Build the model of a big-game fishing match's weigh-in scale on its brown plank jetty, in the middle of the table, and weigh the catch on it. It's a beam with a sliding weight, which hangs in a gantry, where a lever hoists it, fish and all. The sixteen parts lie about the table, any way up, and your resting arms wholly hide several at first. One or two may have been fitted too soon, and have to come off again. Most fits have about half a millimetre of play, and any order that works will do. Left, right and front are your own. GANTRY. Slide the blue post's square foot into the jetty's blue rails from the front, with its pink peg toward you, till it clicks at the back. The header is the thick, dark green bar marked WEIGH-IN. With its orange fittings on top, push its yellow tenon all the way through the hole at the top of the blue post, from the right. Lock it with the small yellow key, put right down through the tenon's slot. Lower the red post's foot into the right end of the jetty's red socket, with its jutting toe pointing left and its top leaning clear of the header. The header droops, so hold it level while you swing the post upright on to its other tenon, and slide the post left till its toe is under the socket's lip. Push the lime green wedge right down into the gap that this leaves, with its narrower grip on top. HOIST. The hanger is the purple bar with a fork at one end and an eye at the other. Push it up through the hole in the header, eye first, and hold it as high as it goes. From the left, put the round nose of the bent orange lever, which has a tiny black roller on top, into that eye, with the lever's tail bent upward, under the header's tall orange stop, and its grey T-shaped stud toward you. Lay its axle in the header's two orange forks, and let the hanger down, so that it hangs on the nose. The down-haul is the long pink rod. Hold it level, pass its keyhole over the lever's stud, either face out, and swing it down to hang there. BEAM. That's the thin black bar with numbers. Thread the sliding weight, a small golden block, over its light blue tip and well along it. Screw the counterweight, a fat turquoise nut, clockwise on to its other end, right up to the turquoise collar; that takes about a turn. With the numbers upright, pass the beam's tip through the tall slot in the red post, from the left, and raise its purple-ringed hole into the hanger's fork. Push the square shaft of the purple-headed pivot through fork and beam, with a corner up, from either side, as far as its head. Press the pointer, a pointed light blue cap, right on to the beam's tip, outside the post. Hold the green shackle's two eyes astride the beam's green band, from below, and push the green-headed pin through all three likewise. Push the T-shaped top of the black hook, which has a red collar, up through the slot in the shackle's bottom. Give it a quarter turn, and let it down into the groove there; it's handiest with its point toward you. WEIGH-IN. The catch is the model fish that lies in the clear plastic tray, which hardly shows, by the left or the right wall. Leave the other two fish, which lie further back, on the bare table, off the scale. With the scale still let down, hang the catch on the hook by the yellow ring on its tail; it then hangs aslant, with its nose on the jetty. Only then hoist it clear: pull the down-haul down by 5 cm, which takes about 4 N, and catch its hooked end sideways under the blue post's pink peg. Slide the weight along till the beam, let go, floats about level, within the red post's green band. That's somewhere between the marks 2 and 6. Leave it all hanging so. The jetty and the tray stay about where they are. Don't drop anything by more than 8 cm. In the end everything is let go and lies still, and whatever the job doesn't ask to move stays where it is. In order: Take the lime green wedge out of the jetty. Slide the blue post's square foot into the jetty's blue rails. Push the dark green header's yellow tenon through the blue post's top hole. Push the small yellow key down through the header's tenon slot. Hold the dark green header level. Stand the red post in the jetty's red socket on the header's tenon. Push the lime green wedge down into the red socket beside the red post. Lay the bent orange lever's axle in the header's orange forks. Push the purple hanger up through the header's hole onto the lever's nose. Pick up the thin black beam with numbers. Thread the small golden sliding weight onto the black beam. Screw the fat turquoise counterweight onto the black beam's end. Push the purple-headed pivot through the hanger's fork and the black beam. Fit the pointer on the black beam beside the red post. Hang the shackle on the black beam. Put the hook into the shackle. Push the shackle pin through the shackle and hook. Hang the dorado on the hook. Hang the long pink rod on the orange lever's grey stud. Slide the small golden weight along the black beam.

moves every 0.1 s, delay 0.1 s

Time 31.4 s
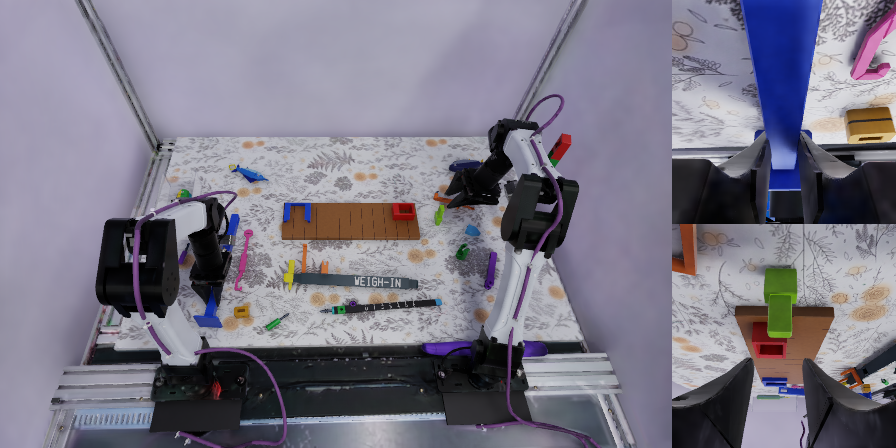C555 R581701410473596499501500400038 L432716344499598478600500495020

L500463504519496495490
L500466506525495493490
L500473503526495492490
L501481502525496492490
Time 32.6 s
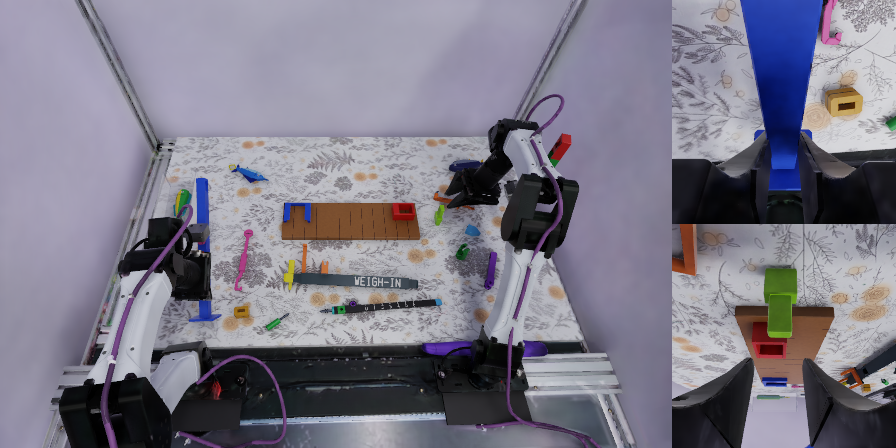C555 R581701410473596499501500400038 L431700342507589545600492499020

L500474530535502500490
L500471534535502501490
L500469538536502502490
L500464548536502504490
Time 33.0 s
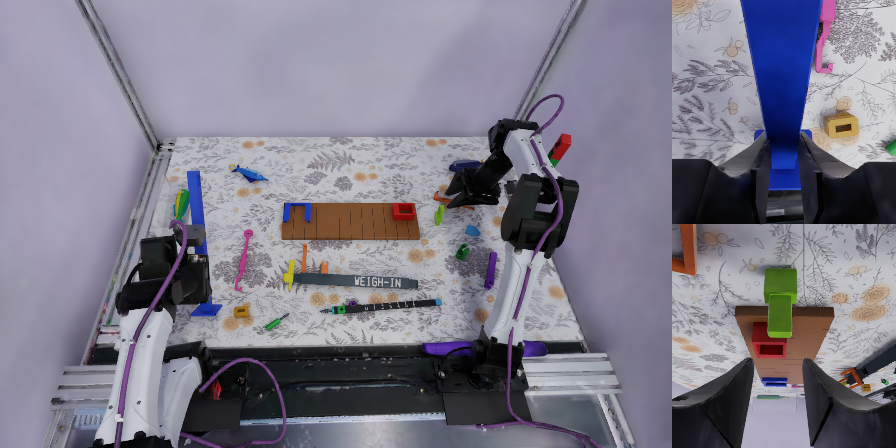C555 R581701410473596499501500400038 L431698345506575566600495497020

L500461557537502505490
L500462551531502504490
L502464554526500505490
L503464557523498505490
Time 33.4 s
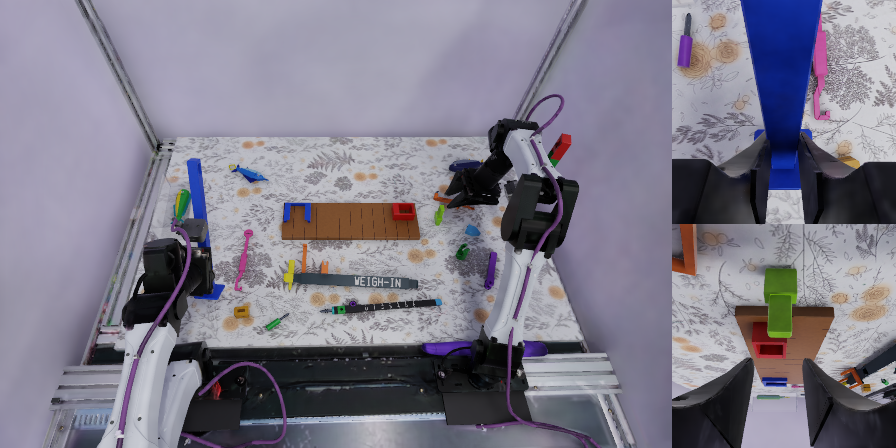C555 R581701410473596499501500400038 L431695354506561579600500493020

L506464564522497505490
L504464554521497503490
L506460555523495502490
L511455556525494501490
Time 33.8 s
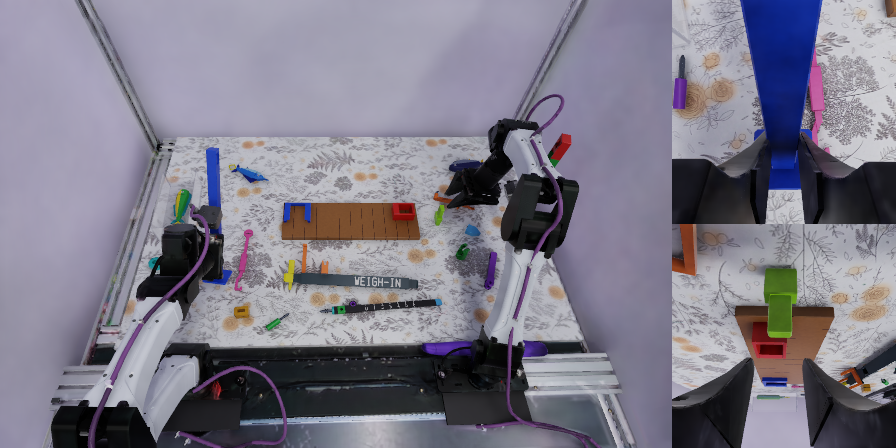C555 R581701410473596499501500400038 L434698364504561579599506491020

L519454562527495500490
L517454554525495499490
L517452554526493497490
L521448555529492496490
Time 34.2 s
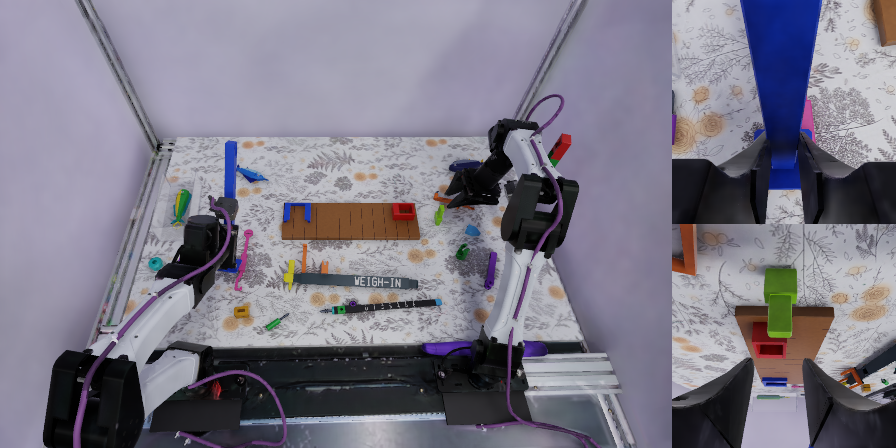C555 R581701410473596499501500400038 L440700373502557582599511490020

L519448549527494495490
L525452548526495494490
L515450541524494493490
L524453543525493493490
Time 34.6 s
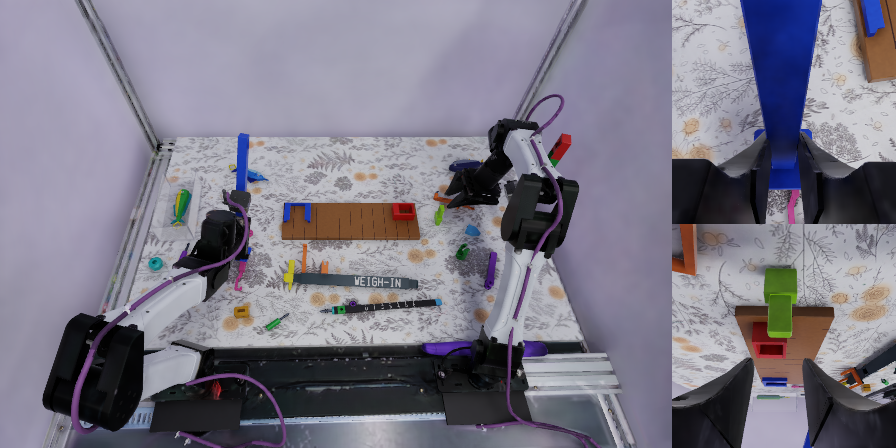C555 R581701410473596499501500400038 L445699381501551586599513491020

L533457542525494492490
L542459543526494491490
L532458539524494490490
L532456536525492488490
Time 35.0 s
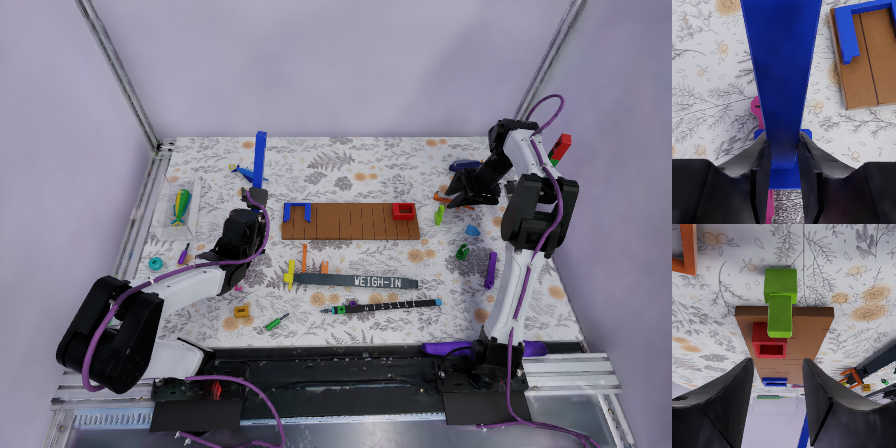C555 R581701410473596499501500400038 L456702386502546589598516490020

L535455534526492486490
L543459533527492486490
L537461528524494486490
L533462524523493485490
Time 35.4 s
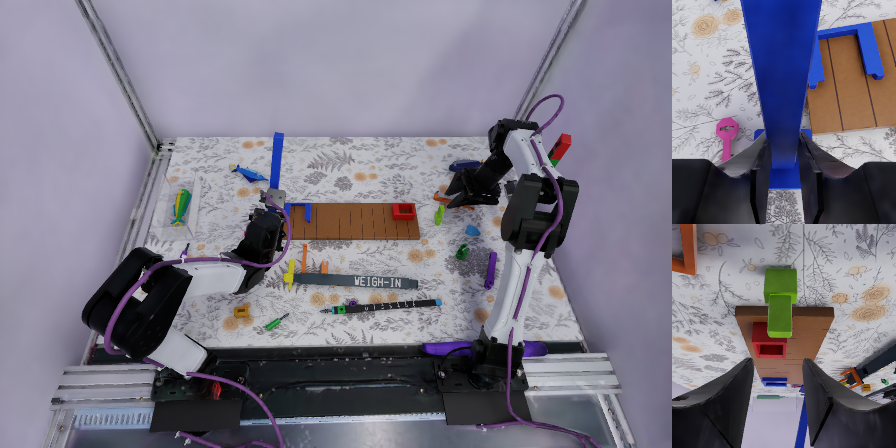C555 R581701410473596499501500400038 L467704390501537593599515493020

L529464519521493484490
L530467517520493484490
L530468516519494485490
L525469515516495486490
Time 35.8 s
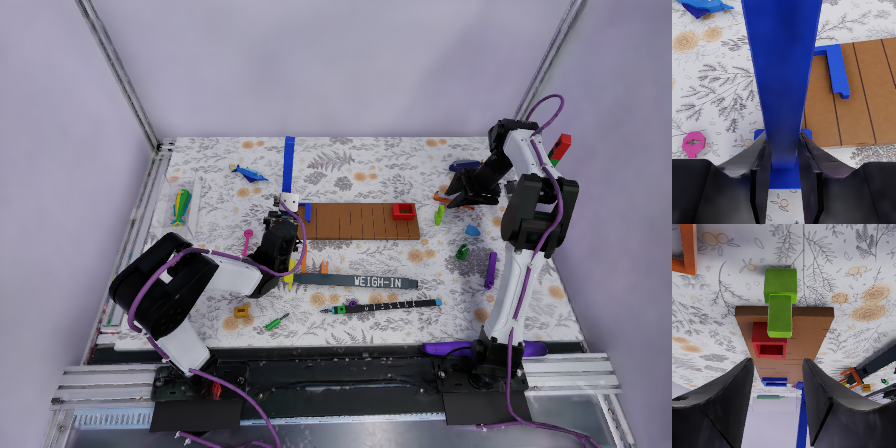C555 R581701410473596499501500400038 L474704392500529596599511496020

L517473514514495487490
L511476513512495488490
L509479513511496488490
L508481512510496489490
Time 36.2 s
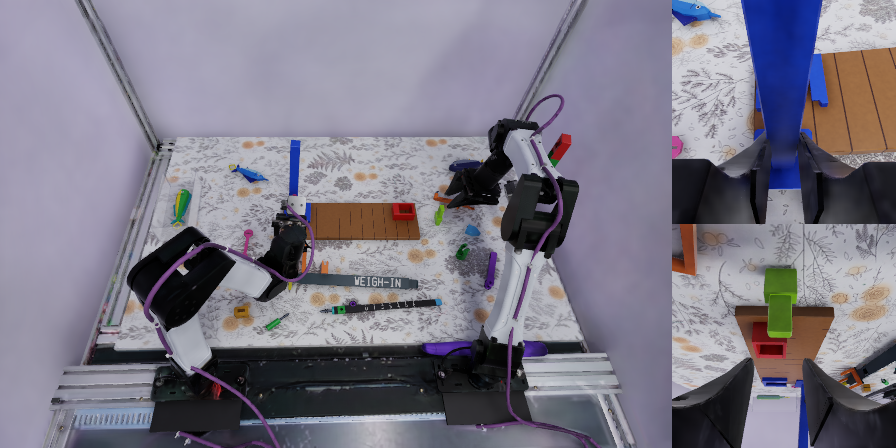C555 R581701410473596499501500400038 L477705393500525597600509498020

L507484511510497490490
L507486509509497491490
L506488508508498492490
L505487507506498493490
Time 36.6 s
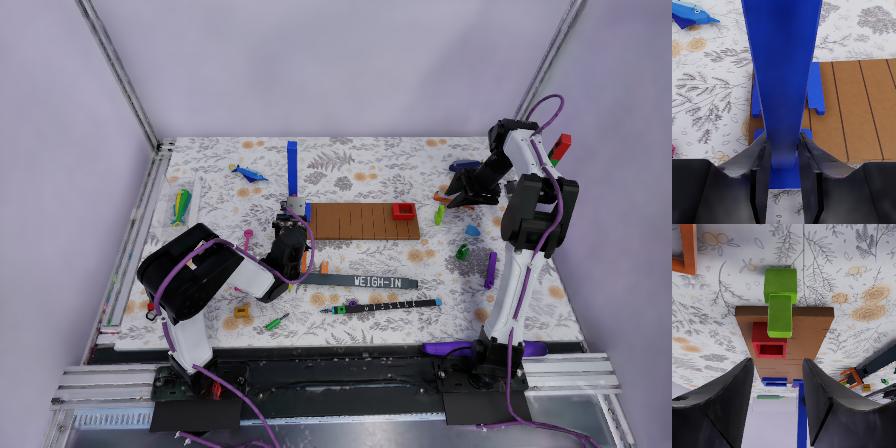C555 R581701410473596499501500400039 L477705394499521598600505500020

L504487506506498494490
L503487505505498494490
L503487505505498494490
L503487505505499494490
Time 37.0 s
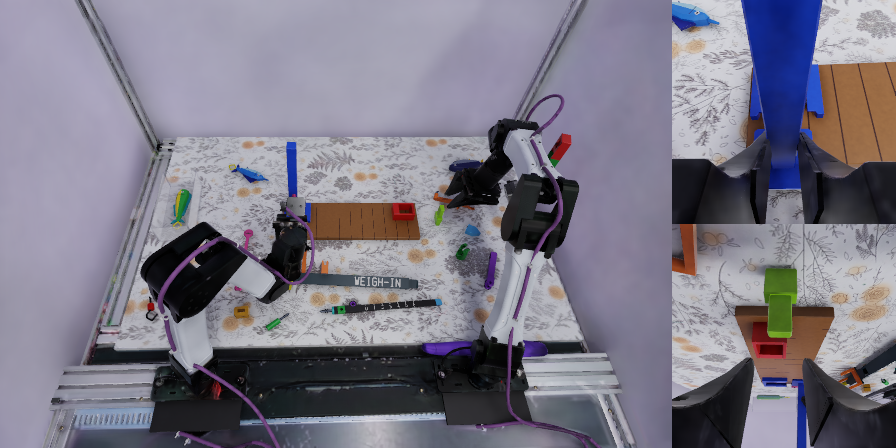C555 R581701410473596499501500400039 L478705394499520598600505500020

L503487505505499495490
L504487505505499495490
L504487505505499495490
L503487505504499495490
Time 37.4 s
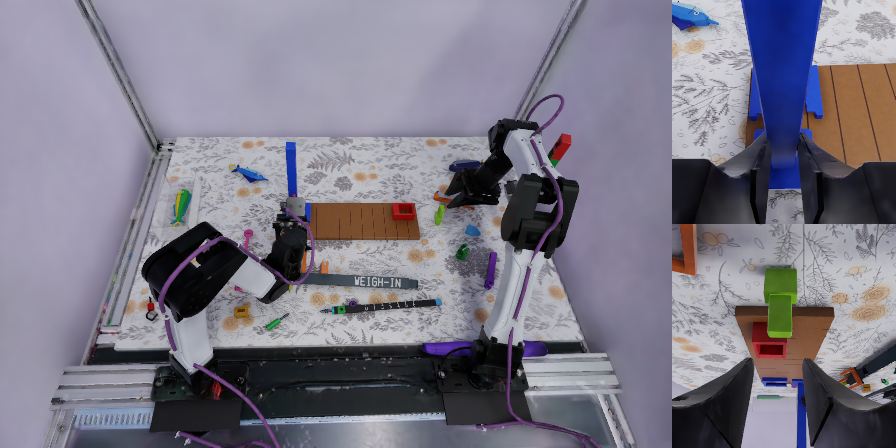C555 R581701410473596499501500400039 L478705394499519598600504500020

L502488504504499496490
L502491503503499498490
L502492503
L501494502
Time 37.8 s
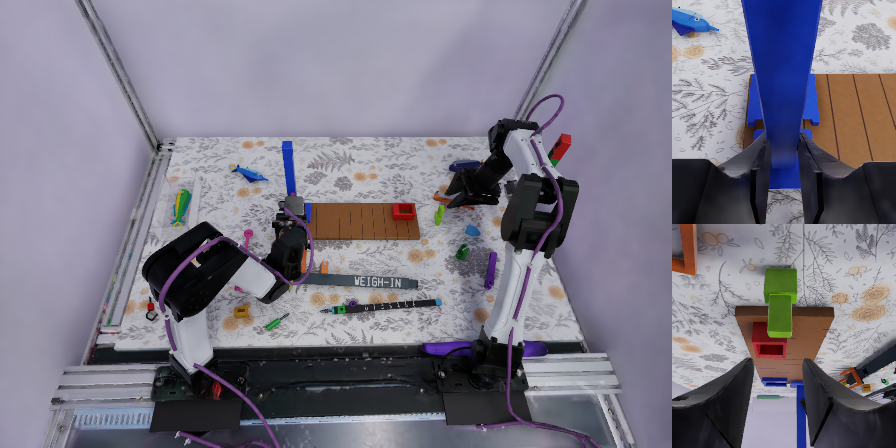C555 R581701410473596499501500400039 L478703395498517599600501501020

L501496502
L501498501
hold
hold
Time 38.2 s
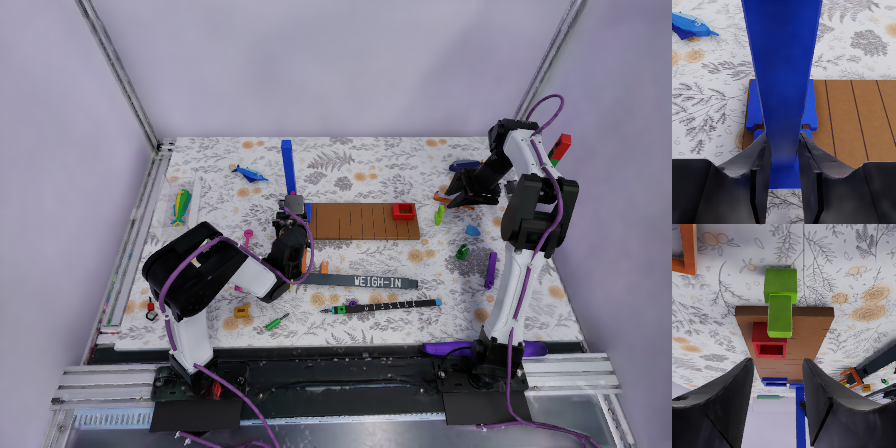C555 R581701410473596499501500400039 L478702396498516599600500502020

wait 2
L499503500
L498506501
L498508502
L498511503
L499515502
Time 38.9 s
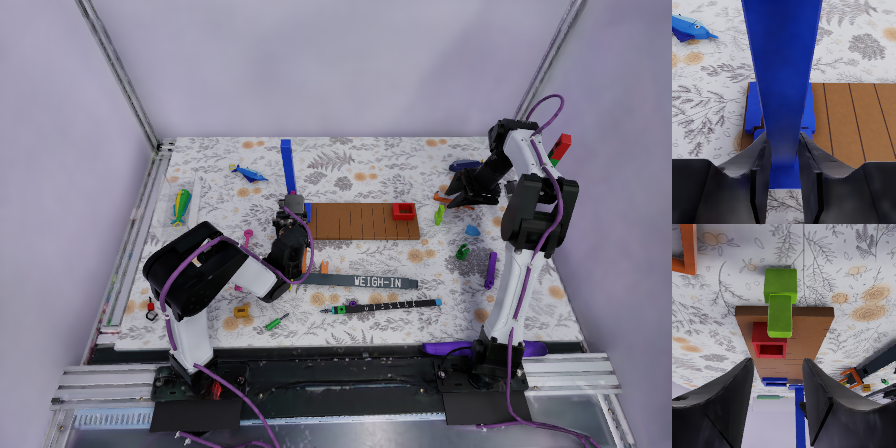C555 R581701410473596499501500400039 L479702396498515599600499502020

L498512502
L498508502
L498505501
L498505501
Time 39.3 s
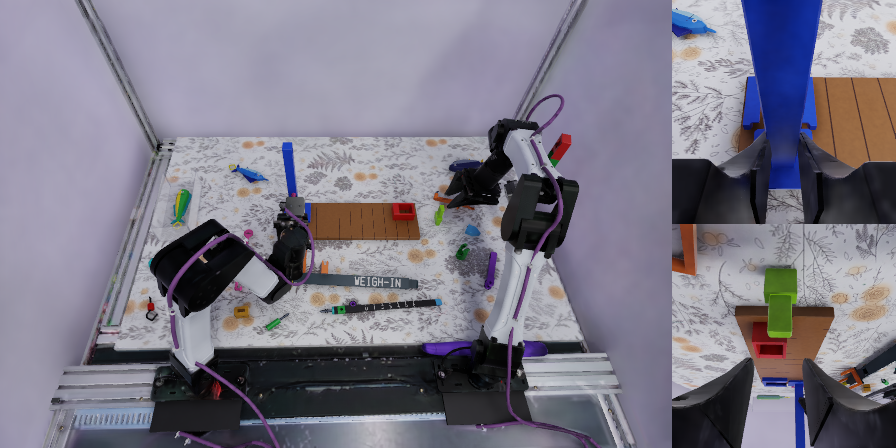C555 R581701410473596499501500400039 L479704396498515599600500502020

L498506501
L498506501
L498506501498501502490
L498505500
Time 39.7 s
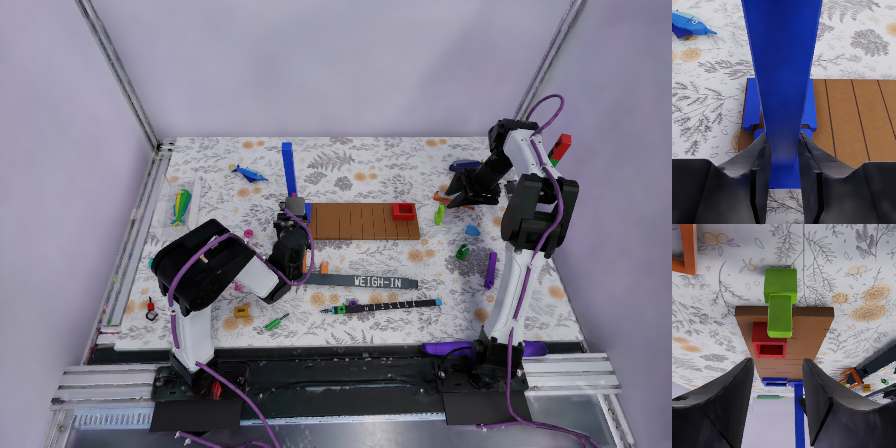C555 R581701410473596499501500400039 L478705396498515599600500502020

L499503500
L500503499
L500503499
L500503499
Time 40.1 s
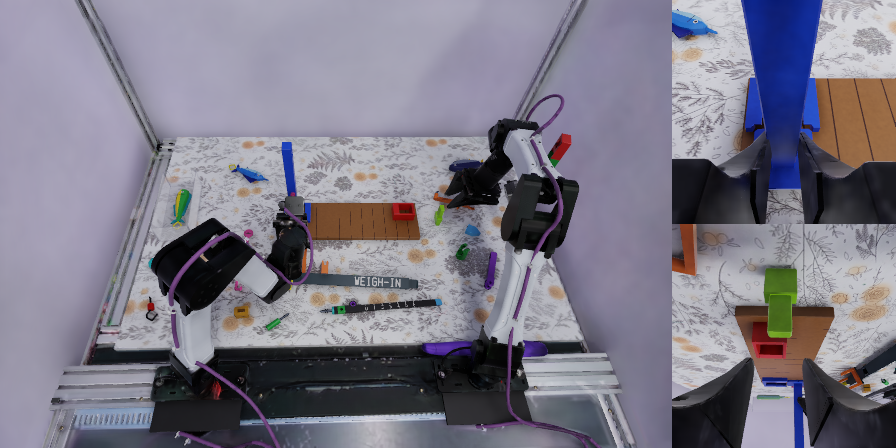C555 R581701410473596499501500400039 L478705397499515599600500501020

L499503499
L499503499
L499503499
L499502499
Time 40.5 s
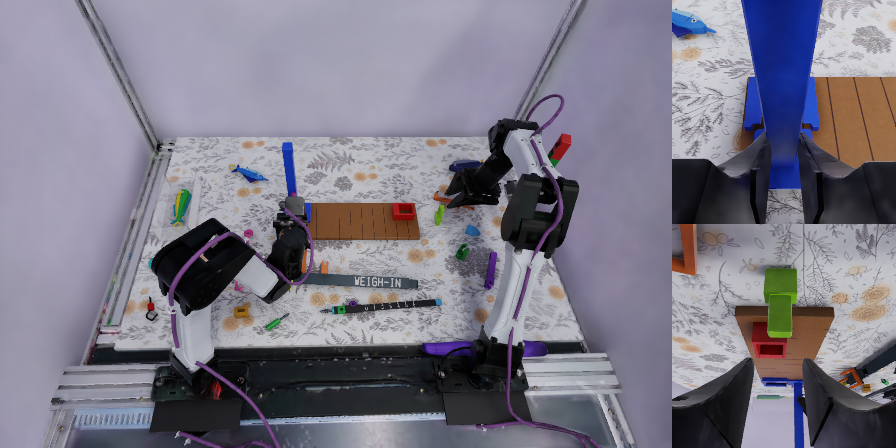C555 R581701410473596499501500400039 L478705397499516599600501501020

hold
hold
hold
hold
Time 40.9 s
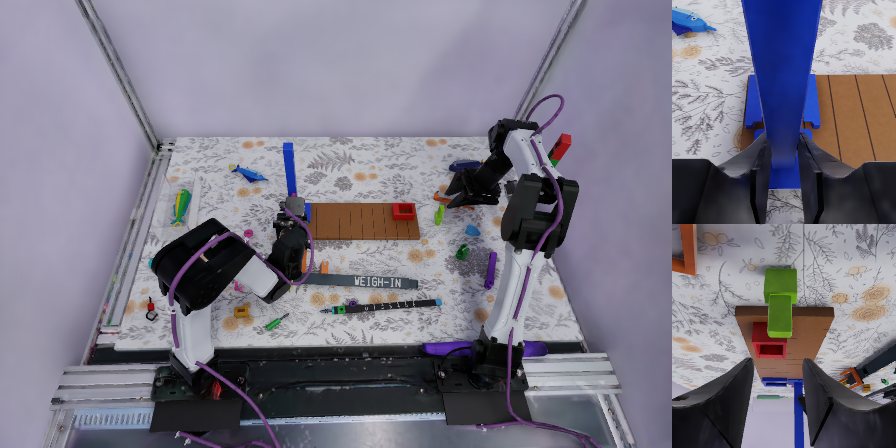C555 R581701410473596499501500400039 L478706397499517599600501501020

L500500502
L500500503
L500500506
L501499508
L502497510501500499490
L502496511
L503496510
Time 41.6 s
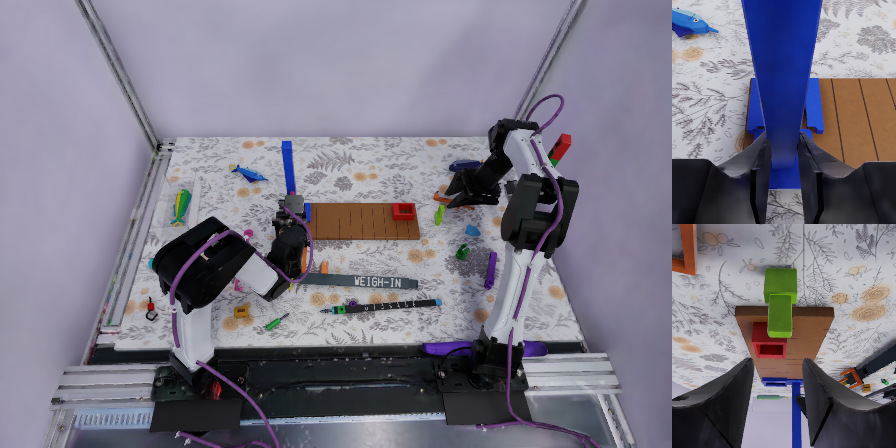C555 R581701410473596499501500400039 L478706398498516599600501501020

L502495511502500499490
L502494511
L502493511503500499490
L502492511503500498490
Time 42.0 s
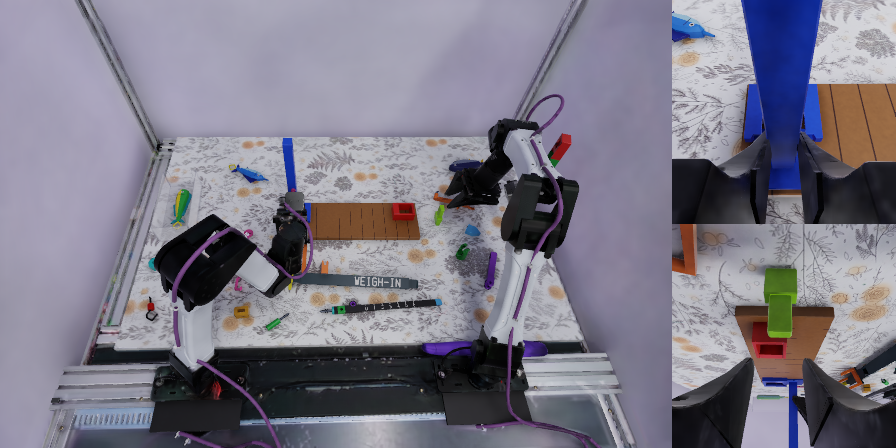C555 R581701410473596499501500400039 L478706401499516599600501501020

L502492512503500498490
L502491512503499498490
L502490513503499498490
L502490513503499498490
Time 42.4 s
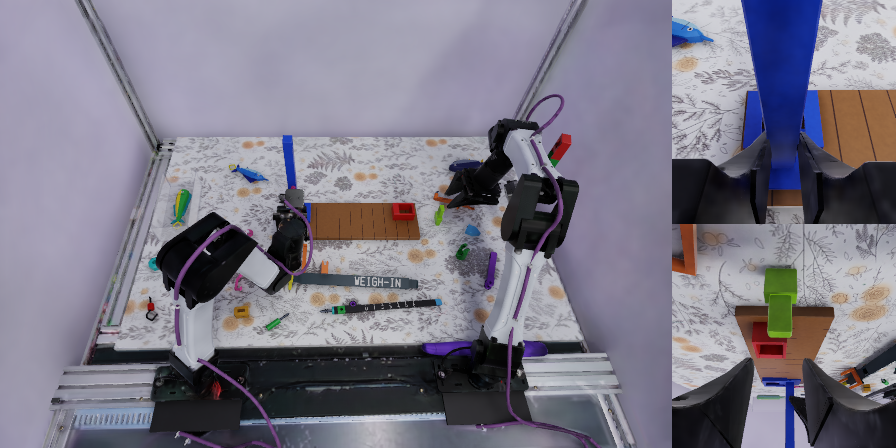C555 R581701410473596499501500400039 L478706403499516599600501501020

L502489512504499498490
L502489513504499498490
L502488514504499497490
L502488514504499497490
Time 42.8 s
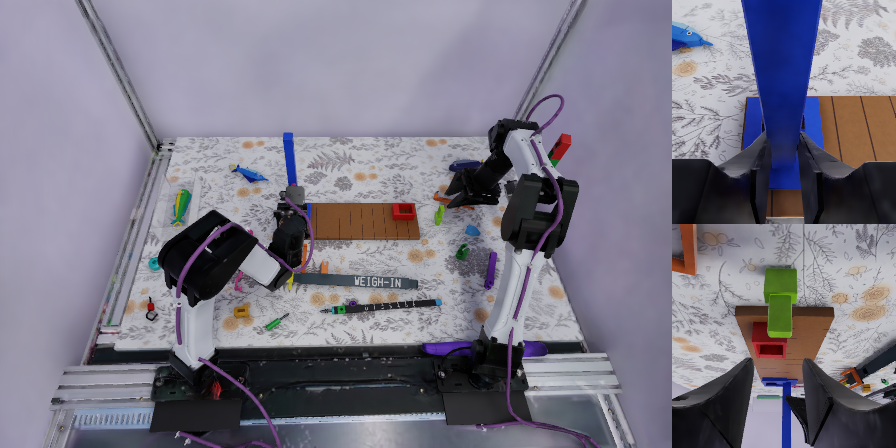C555 R581701410473596499501500400039 L478706405499516599600501501020

L501487514504499497490
L501486515505499497490
L501486514505499497490
L501485515505499497490
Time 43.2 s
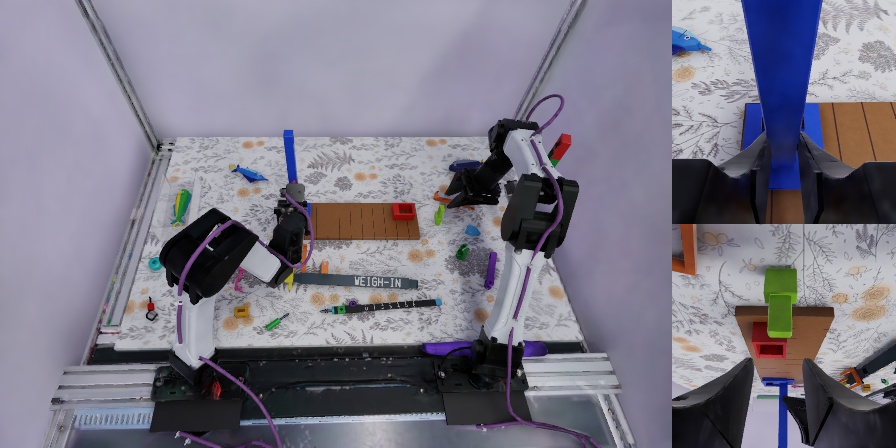C555 R581701410473596499501500400039 L478706407499516599600501501020

L501485516505499497490
L501484516505499497490
L501484516506499496490
L501483516506499496490
